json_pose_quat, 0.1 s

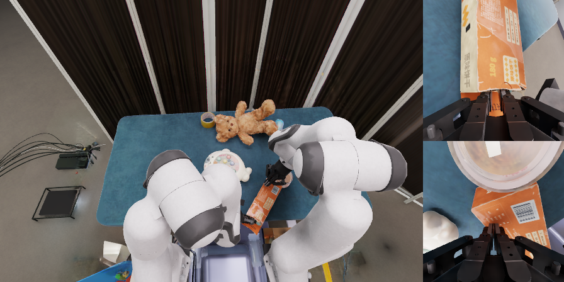R 327 -219 71, -25 46 -85, -88 -48 0, 3. L 159 -127 32, 1 -72 -69, -46 -62 64, 11. Camera -114 39 1102, 56 1 -83, -2 -100 -3
{"right": {"position": [0.327, -0.219, 0.071], "rotation": [0.139, -0.826, 0.492, 0.237], "gripper": 0.003}, "left": {"position": [0.159, -0.127, 0.032], "rotation": [0.381, 0.894, -0.214, 0.095], "gripper": 0.011}}

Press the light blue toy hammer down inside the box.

{"left": {"position": [0.152, -0.122, 0.032], "rotation": [0.379, 0.896, -0.215, 0.087], "gripper": 0.003}}
